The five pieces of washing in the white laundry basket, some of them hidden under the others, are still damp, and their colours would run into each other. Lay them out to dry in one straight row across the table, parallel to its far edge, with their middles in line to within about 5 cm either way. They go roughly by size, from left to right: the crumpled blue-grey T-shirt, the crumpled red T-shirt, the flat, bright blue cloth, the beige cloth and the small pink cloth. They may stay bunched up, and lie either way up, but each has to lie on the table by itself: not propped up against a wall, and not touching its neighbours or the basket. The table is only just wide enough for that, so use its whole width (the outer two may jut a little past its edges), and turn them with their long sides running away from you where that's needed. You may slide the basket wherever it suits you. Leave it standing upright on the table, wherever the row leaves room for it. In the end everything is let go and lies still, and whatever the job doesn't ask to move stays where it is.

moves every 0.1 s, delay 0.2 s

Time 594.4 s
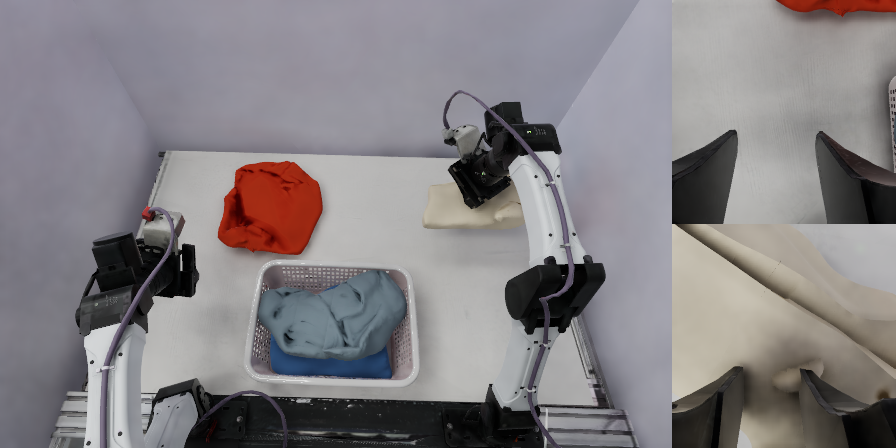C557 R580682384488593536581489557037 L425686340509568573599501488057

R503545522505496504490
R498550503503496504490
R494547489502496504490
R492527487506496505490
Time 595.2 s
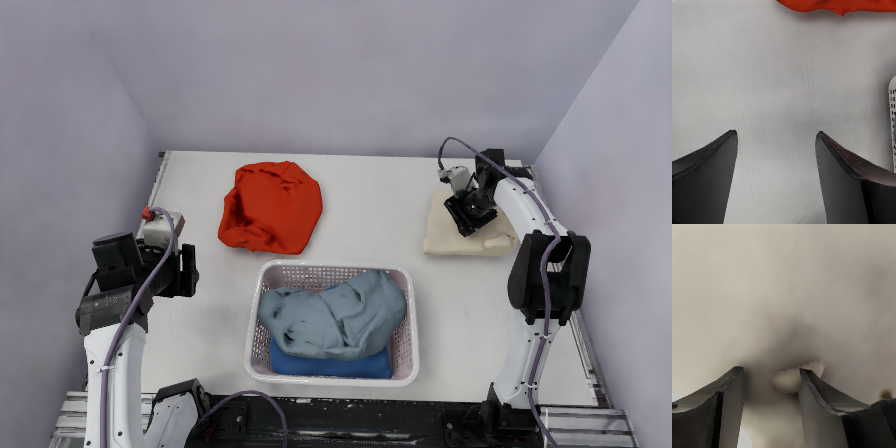C557 R587720387488595528581493558037 L425686340509568573599501488057

R491495506506497505490
R492491504505497505490
R492490502503497504490
R492490500502497504490
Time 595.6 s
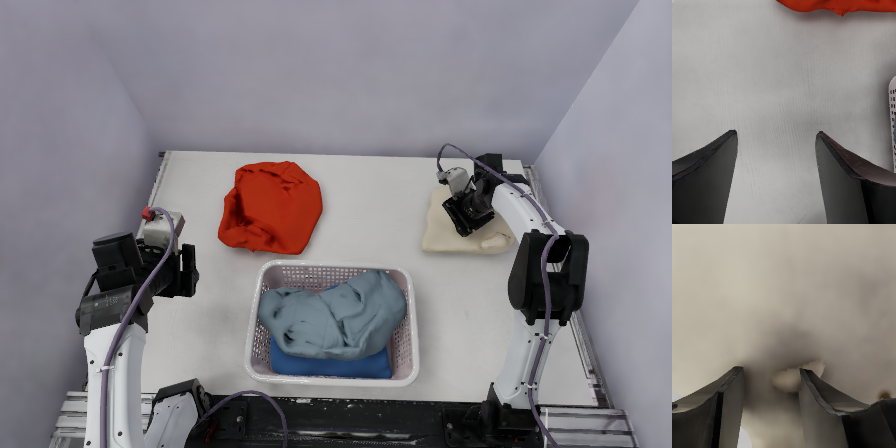C557 R587723390488593533581490558036 L425686340509568573599501488057

R492489499502497504490
R492489499502497504490
R492490499502497504490
R493490499502498504490
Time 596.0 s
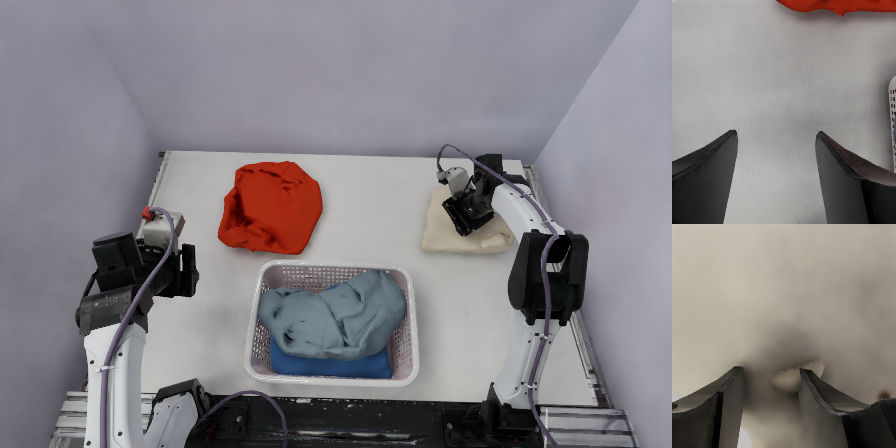C557 R587723390488593534581489558036 L425686340509568573599501488057

R495491499502499503490
R497494499
R499497499
hold
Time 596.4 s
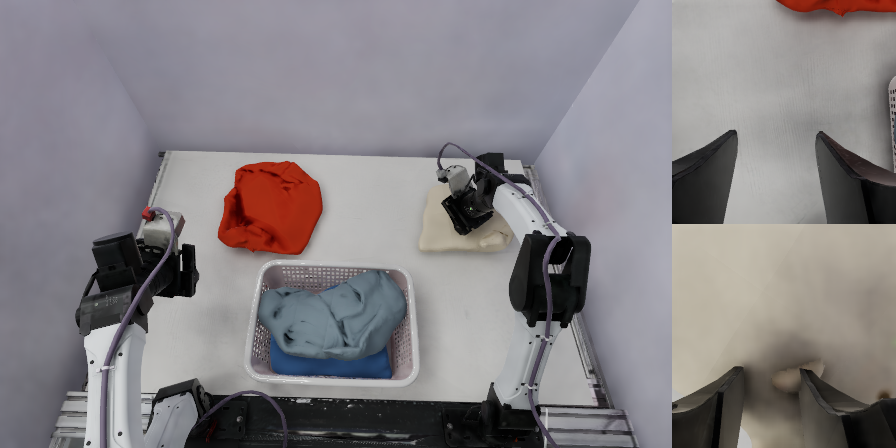C557 R585721390484592536580491559036 L425686340509568573599501488057

hold
hold
hold
hold
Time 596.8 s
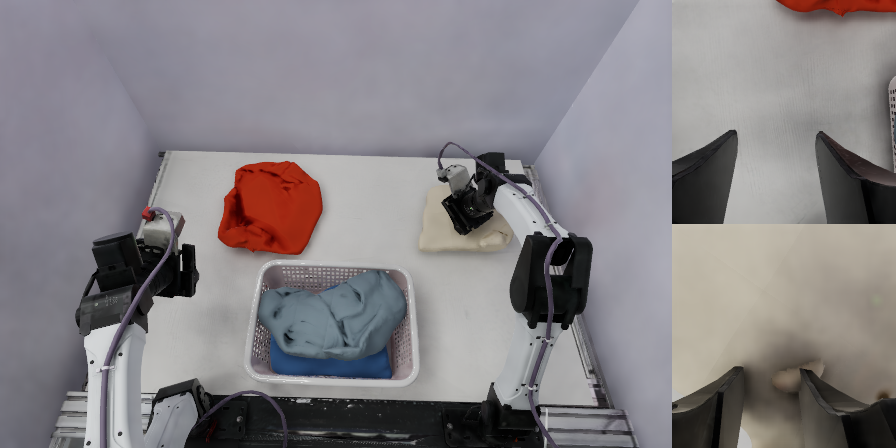C557 R584720390483592536580492559036 L425686340509568573599501488057

R501501501500500499515
R501500501500500499515
R501500501500500499515
hold
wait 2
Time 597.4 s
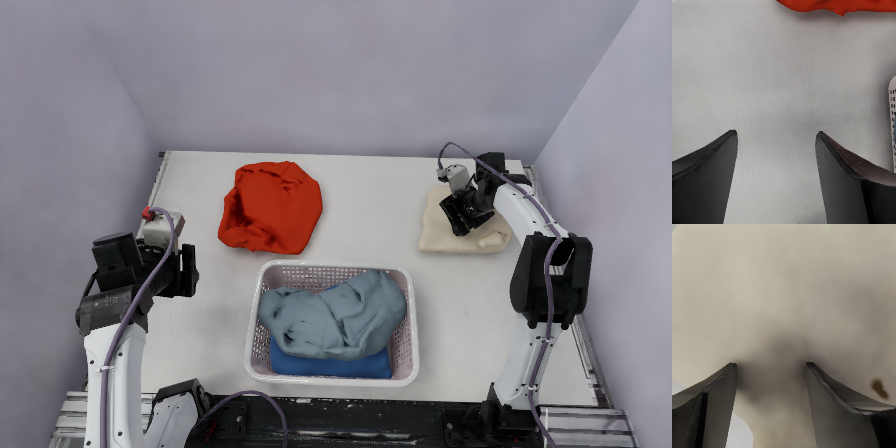C557 R584720390483592536580491559050 L425686340509568573599501488057

hold
hold
hold
hold
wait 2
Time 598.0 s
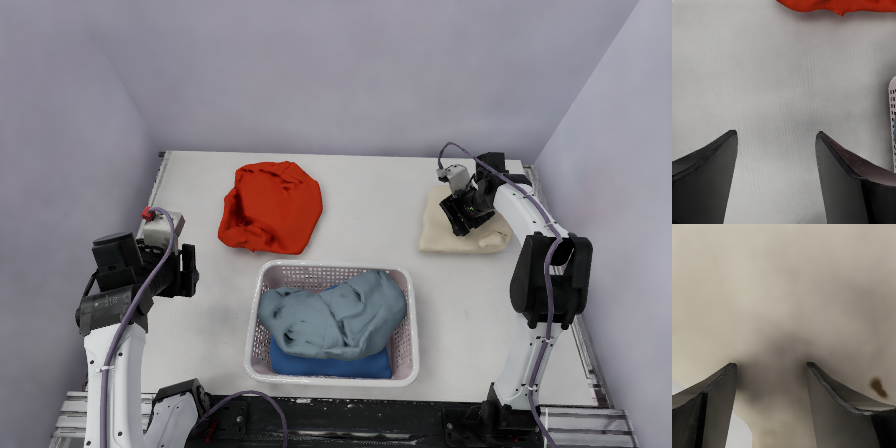C557 R585720390484592536580491559050 L425686340509568573599501488057

R500494500 L507500499499502499500
R500487500 L514499497498505498500
R500470498 L535497493495511496500
R500456495 L552494489493516494500
R501441482500502501500 L572493484489521492500
R502429469500503501500 L580495480486522492500
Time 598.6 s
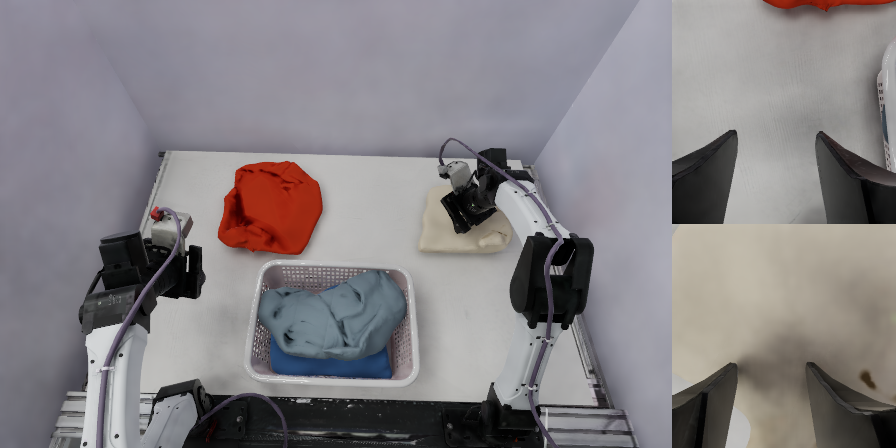C557 R585716391484592537580491559050 L431685339515569571598499479057

R505439444505512504506 L583499478482522494500
R507452428509520506506 L581503477480520497500
R510474413512528510505 L579505478480519500500
R512484418516532512500 L579505479482518501500
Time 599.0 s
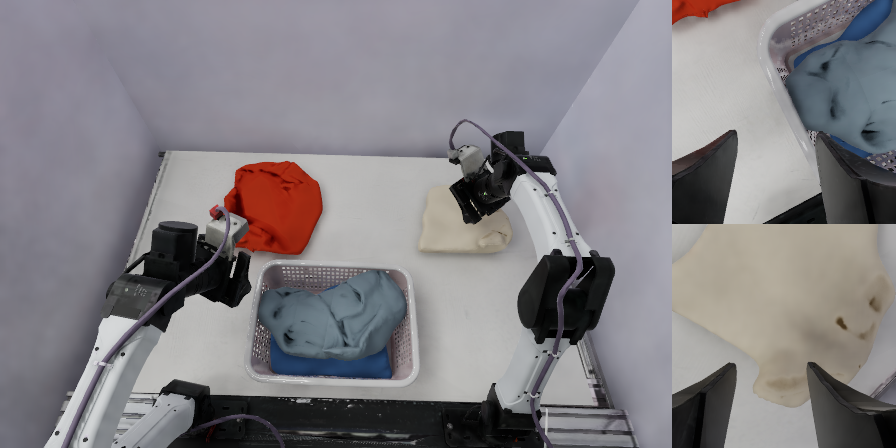C557 R585697383484589542582488556054 L459682333541574554586489450057

R512490432519533514500 L577506481483517503500
R511493440519532515500 L575506483484517504500
R509495453517528514500 L564507486487515505500
R508497461514524513500 L554507488489513505500
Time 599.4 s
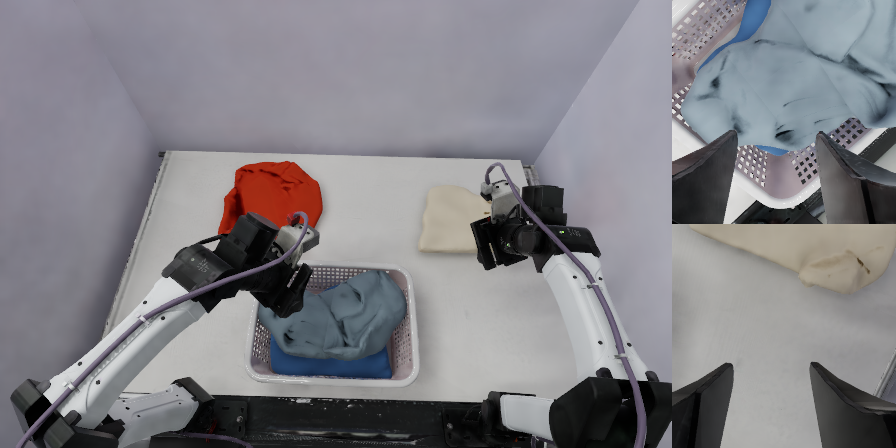C557 R587688352490580559595489531056 L486682325551582527569480431057

R506502476509518511500 L536506489491508504500
R505507485505513509500 L524503491493505503500
R503511496500508506500 L510503493495502502500
R502512502498505504500 L503502495496501502500
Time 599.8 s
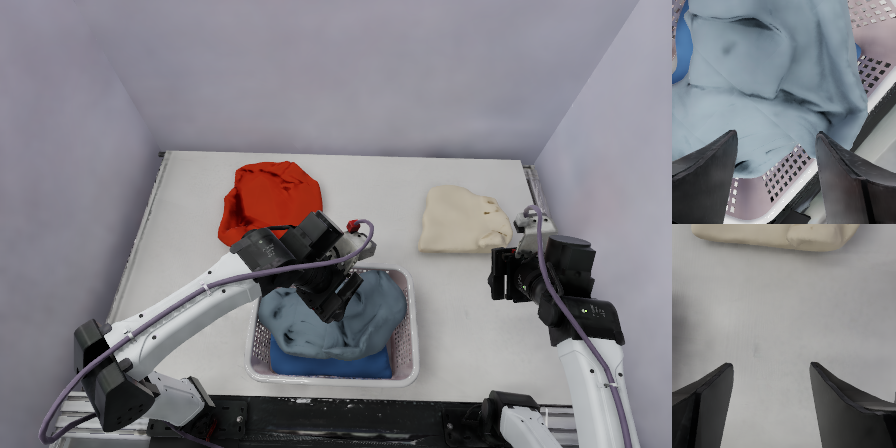C557 R588683338496567574599495509056 L504684321550586512559477422057

R500512505497503503500 L499503496496500502500
R501512505497503503500 L499503496496500502500
R501512505497503502500 L500504497497500501500
R501512505497502502500 L500504497497500501500
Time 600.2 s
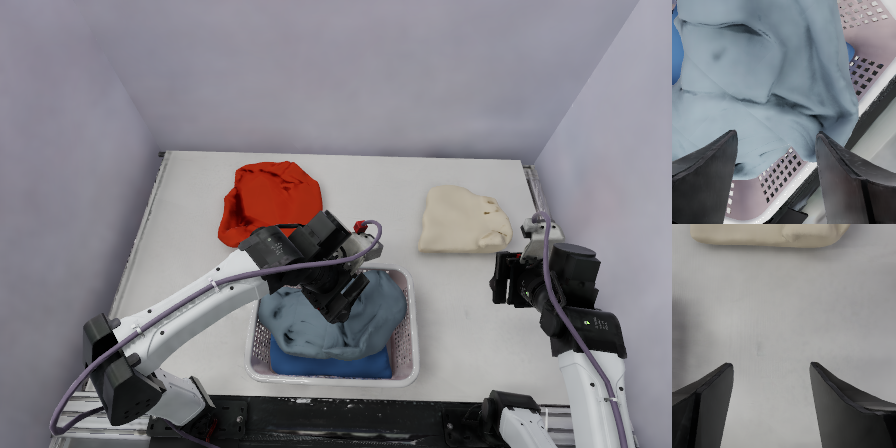C557 R589683336498566575600498505056 L506684320549587510558476422057

R501511505498502501500 L500504498
R501507504 L500503498
R501503503 L500502498
R501499502
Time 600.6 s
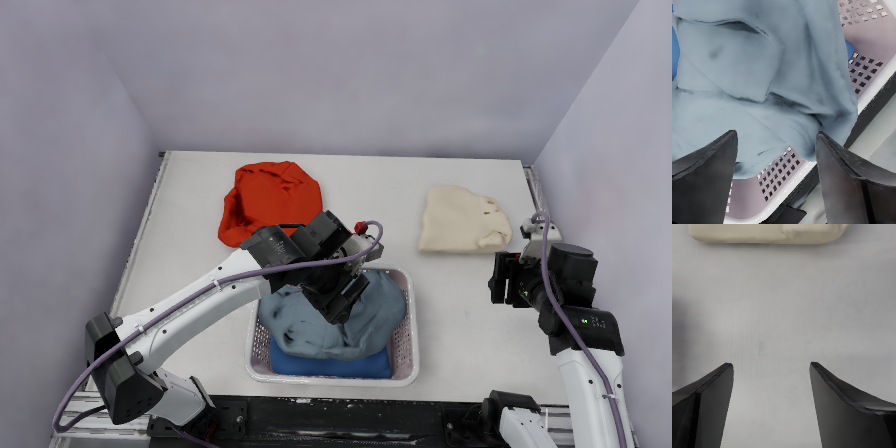C557 R589685337498567574600499504056 L506684320548587508558475422057

R500497501
R500497500
R500498499
R500498499
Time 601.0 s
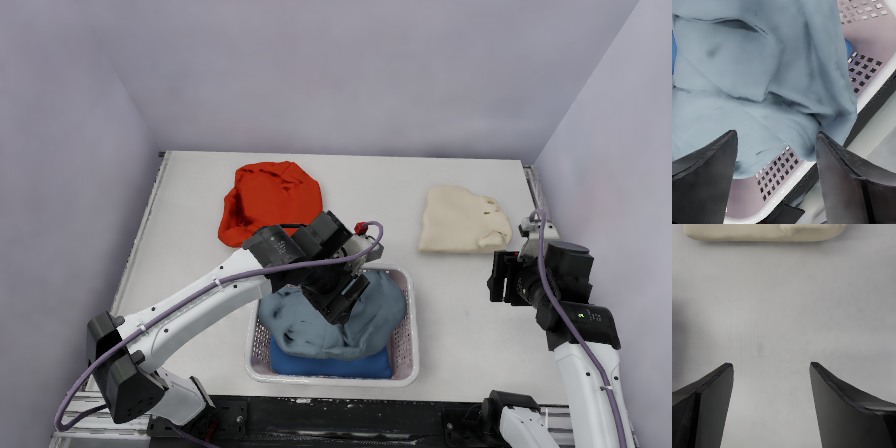C557 R589687338498568573600500503056 L506685320548587508558475423057

hold
hold
hold
hold
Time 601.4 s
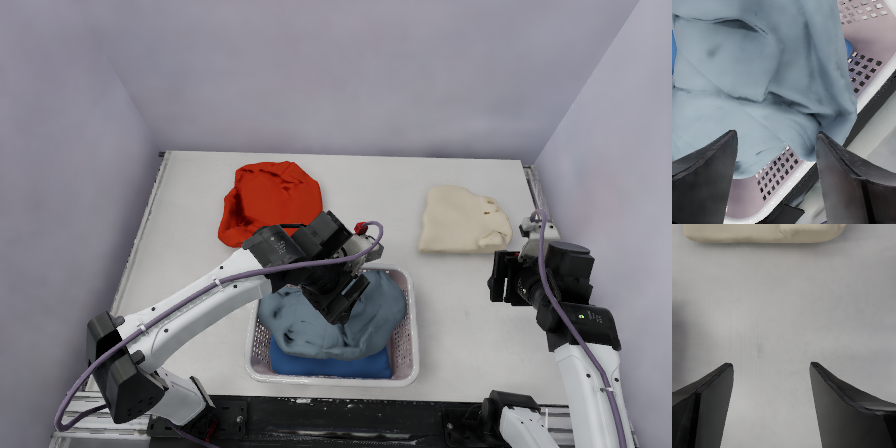C557 R589686337498568573600499503056 L506685320548587508558475423057

L500507500
L500515500
L501530499
L502541498
L505542498
L509535500503500497500
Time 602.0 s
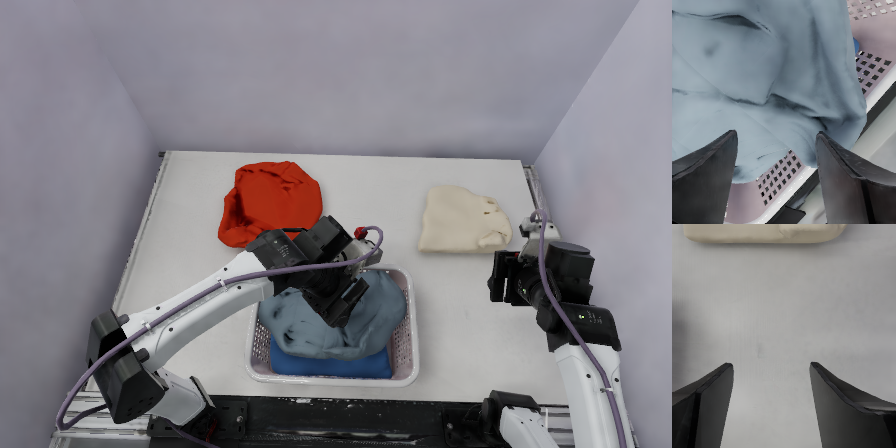C557 R589686337498568574600499503056 L505690319546588506559475423057

L512524503505500495500
L510519505506499496500
L506514508506498497500
L503508510505498499500
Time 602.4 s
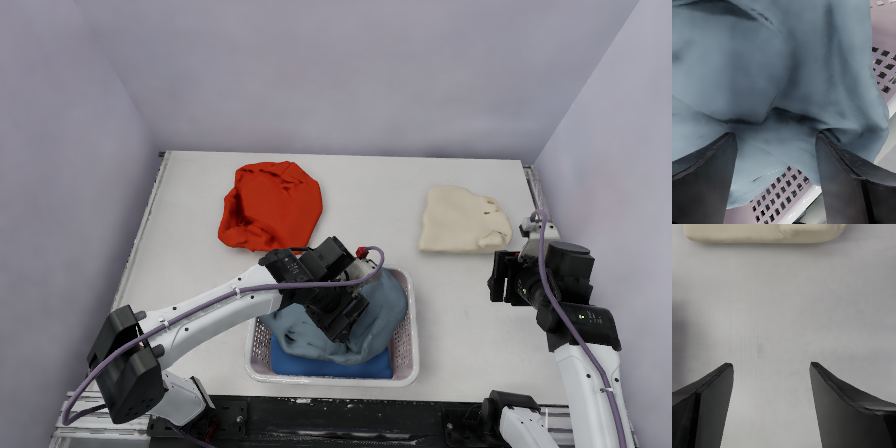C557 R589686337498568574600499503056 L506702315547588502557471423057

L501504509505498499500
L501504508505499499500
L501504508505499499500
L500504508505499500500
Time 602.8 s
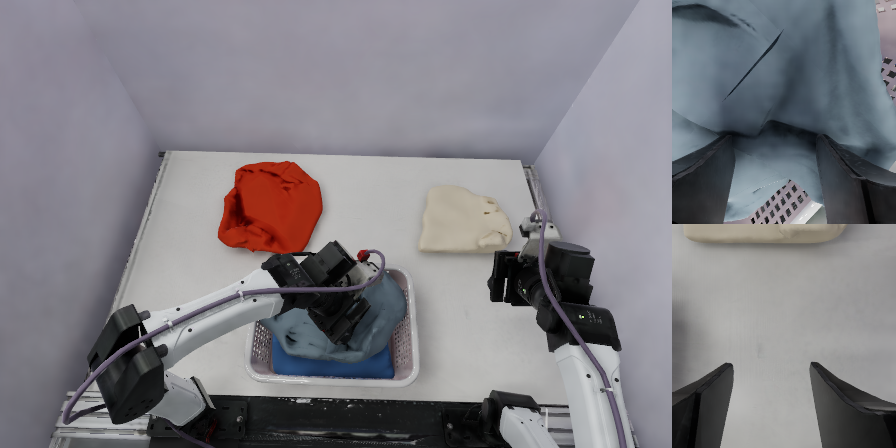C557 R589686337498568574600499503056 L507703315548588503557472423057

L500503507504499500500
L500503507504499500500
L499503506503499501500
L499503505
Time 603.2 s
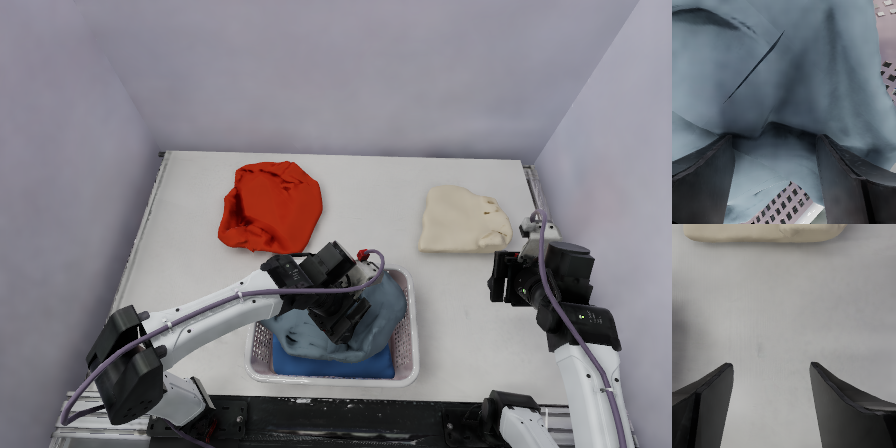C557 R589687337498568573600499503056 L508703316549587504557472423057

L498503504
L498503502
L497503501
L497504500
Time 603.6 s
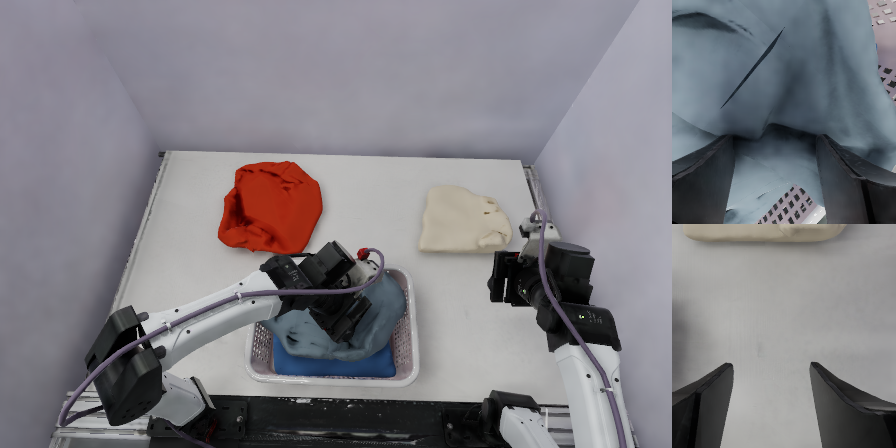C557 R589687337498568573600499503056 L508703317550586507557473423057

L496504500
L496503499
L496503499
L497503499
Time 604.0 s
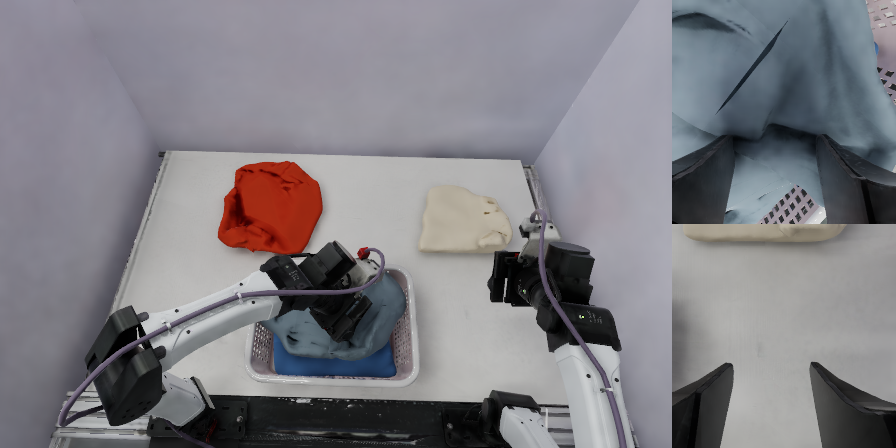C557 R589687337498568573600499503056 L509703317550586508557474422057

L497503499
L498508498
L499513497
L499512497
L498512497
L498510497
L498510497
L498510497
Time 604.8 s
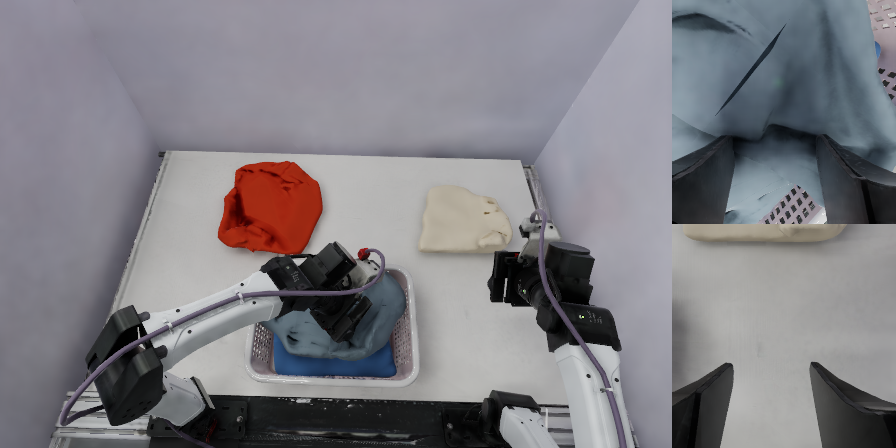C557 R589686337498568573600499503056 L509704317550586508557474422057

L498510497
L498510497
L498510497
L498510497
L498510497
L498510497
L498510497
L498510497
L498510497499500501460
L498510497499500501460
L498510497499500502460
L498509498499500502460
L498509498499500502460
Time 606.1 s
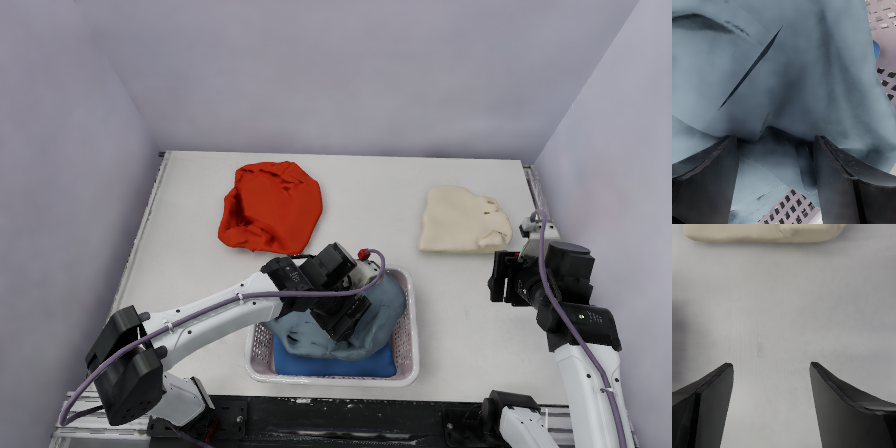C557 R589686337498568573600499503056 L509704317550586508557474422052

L498509498499500502460
L497502498
L497495499
L496482500
L495469500
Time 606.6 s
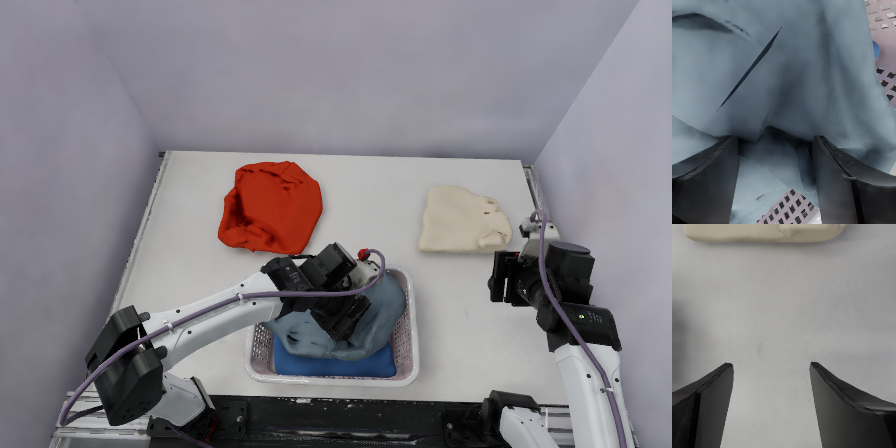C557 R589686337498568573600499503056 L509704317550586508557474423051

L493447502
L492429505500501500466
L491413502498501498473
L490403499498502496474
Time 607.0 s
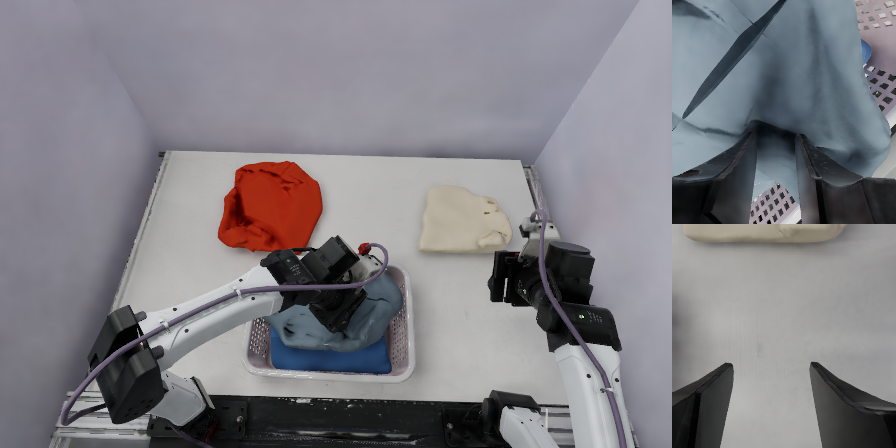C557 R589686337498568573600499503056 L507698319545589509560477423028

L491411494497503495474
L490424489496504496485
L493445486495505496491
L493460484494504496491
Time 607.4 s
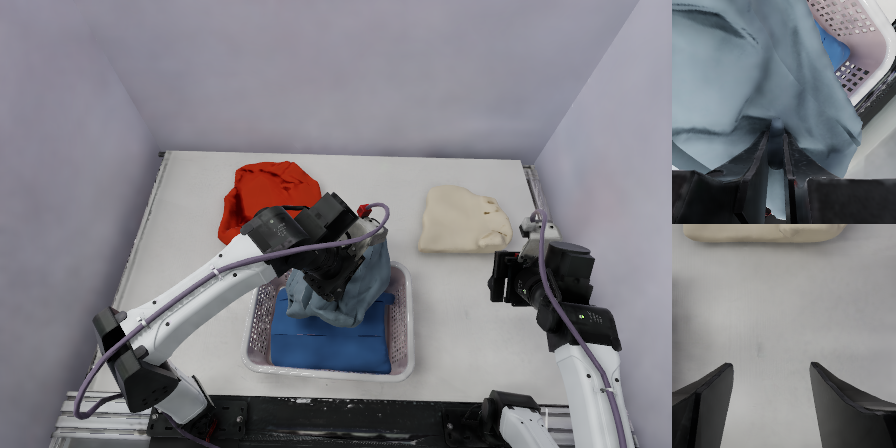C557 R589686337498568573600499503056 L506673324545588513562480424010

L495473483494504495491
L498478484495504494491
L502478485497504492491
L506478488498504490491
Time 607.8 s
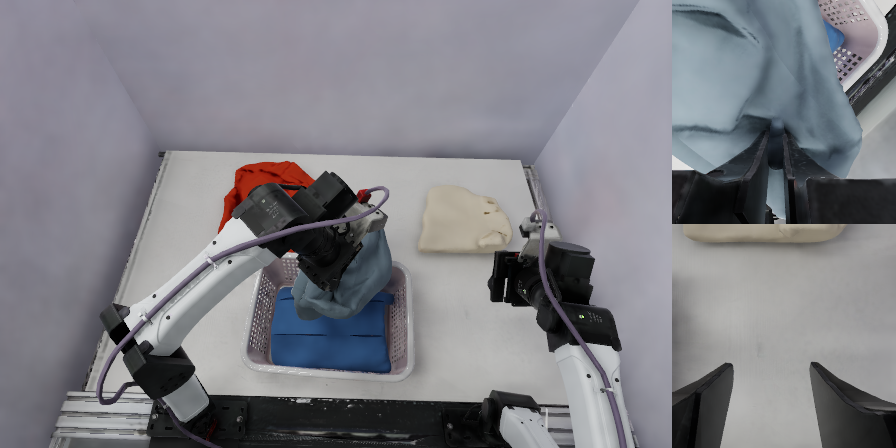C557 R589686337498568573600499503056 L503666324541591511562481424010

L508477489499503489491
L508477490499503489491
L508478490499503489491
L506483491499503491491
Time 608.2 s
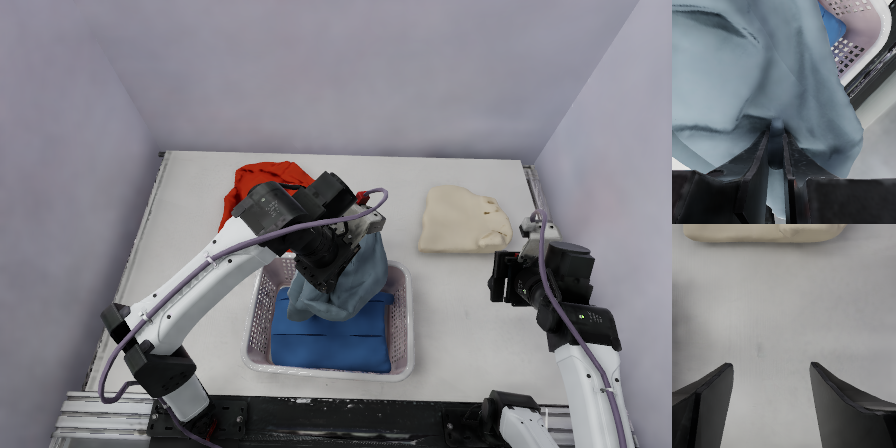C557 R589686337498568573600499503056 L502666323540591509562481424010

L503488491499502494491
L501491493499501496491
L499492495500501497491
L499494497
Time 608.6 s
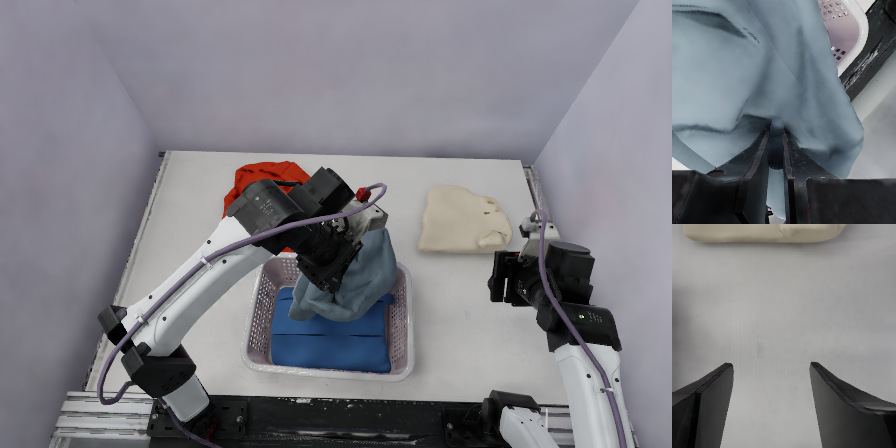C557 R589686337498568573600499503056 L504663322546589507559476423010

L499497499
hold
L500502502
L500502502
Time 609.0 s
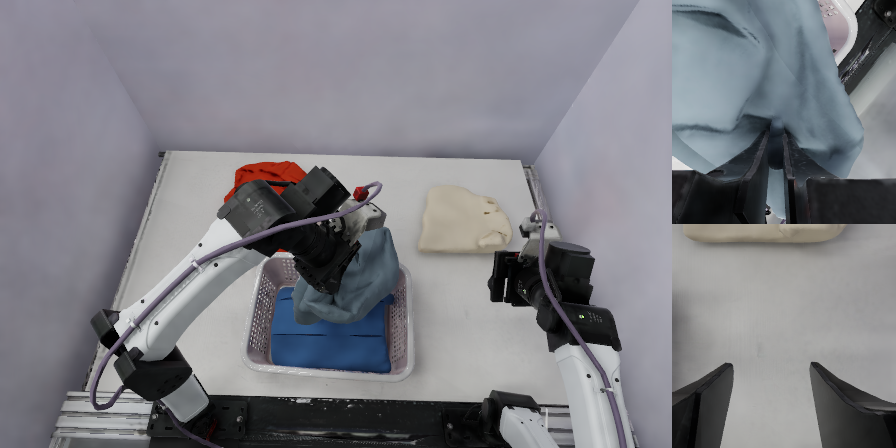C557 R589686337498568573600499503056 L504660320548587507558474423010

L500502502
L500502502
L500502502
L501502502
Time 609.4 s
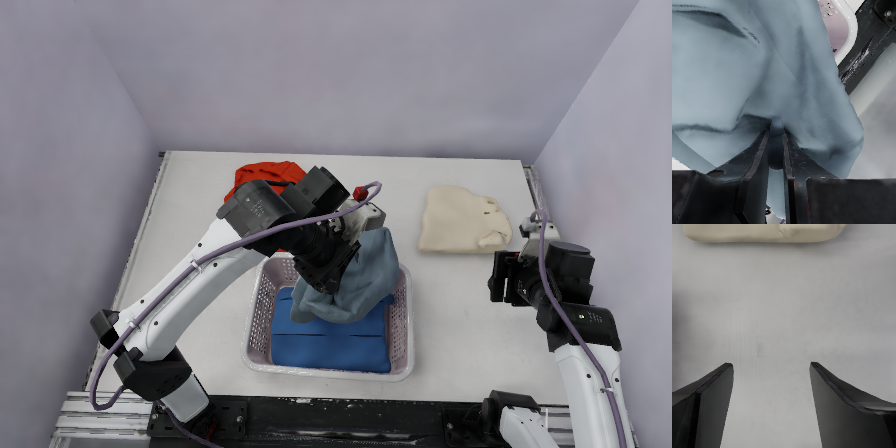C557 R589686337498568573600499503056 L504660320548587507558474423010

L501502501
L501502501
L500502501
L500502501
